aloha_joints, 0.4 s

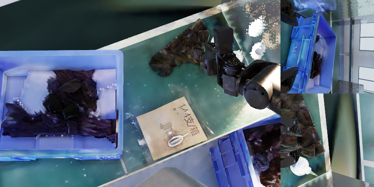R joints -14 -58 32 -99 -77 22 -33, 543 -386 52, 74 -10 -67, -14 -99 0, 25. L joints 74 6 7 -148 9 -4 -5, 259 232 190, 95 -12 -29, -12 -99 3, 92. Camera 134 2 1101, 30 -12 -95, -38 -93 0
[1.294, 0.104, 0.120, -2.579, 0.163, -0.063, -0.085, 1.00, -0.246, -1.011, 0.553, -1.726, -1.343, 0.380, -0.572, 0.27]

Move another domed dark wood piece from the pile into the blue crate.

[1.294, 0.104, 0.120, -2.579, 0.163, -0.063, -0.085, 1.00, -0.300, -0.928, 0.599, -1.592, -1.271, 0.375, -0.508, 0.18]
